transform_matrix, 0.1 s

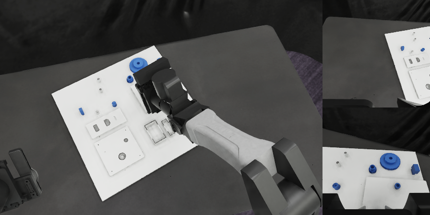R 523 -81 53, 79 26 -56, 31 -95 0, 34. L 334 255 206, 71 1 -70, 2 -100 1, 73. Camera 159 -2 780, 40 -13 -91, -29 -96 1
right matrix: 0.532 0.313 0.787 0.523 0.176 -0.950 0.259 -0.081 0.828 0.000 -0.560 0.053; gripper: 0.034
left matrix: 0.705 0.023 0.709 0.334 0.026 -1.000 0.007 0.255 0.709 0.014 -0.705 0.206; gripper: 0.073

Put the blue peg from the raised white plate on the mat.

right matrix: 0.551 0.303 0.778 0.519 0.175 -0.953 0.248 -0.084 0.816 -0.001 -0.578 0.048
